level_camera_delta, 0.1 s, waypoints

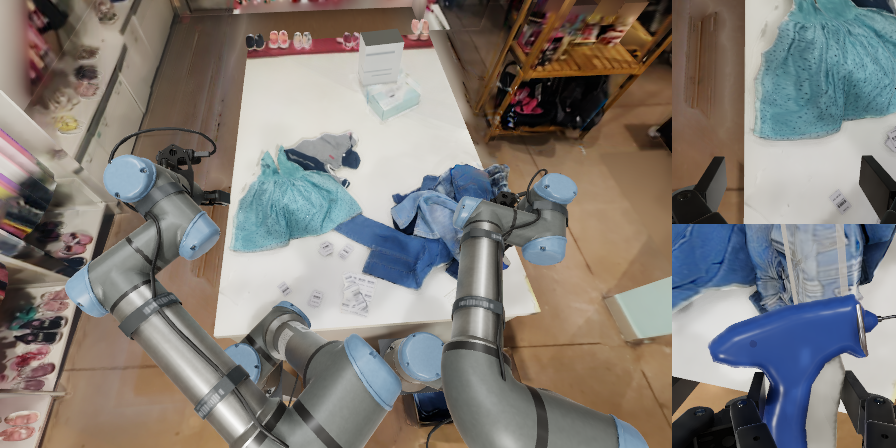R 470 849 403, -1 100 0, 95 1 32, 53. L -332 669 454, 0 89 45, 100 -2 5, 87. Camera 1069, 0 86 50, 100 0 0

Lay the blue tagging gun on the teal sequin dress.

R433454493501470500461
